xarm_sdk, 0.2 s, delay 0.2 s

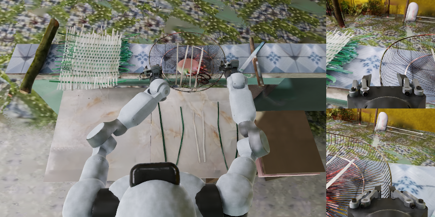R 822 -439 163, 86 -5 -50, 0 -99 11, 15. L 779 9 204, 86 12 -50, 14 -99 1, 60. Camera 6 -10 1223, 43 -3 -90, -6 -100 1
right.set_servo_cartesian([822.4, -438.9, 163.2, 168.0, -59.3, 10.5])
right.set_gripper_position(142)
left.set_servo_cartesian([778.6, 8.8, 203.9, 179.3, -60.1, 8.5])
left.set_gripper_position(565)

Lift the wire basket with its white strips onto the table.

right.set_gripper_position(0)
left.set_servo_cartesian([783.7, 12.1, 183.8, 179.5, -60.2, 8.4])
left.set_gripper_position(78)
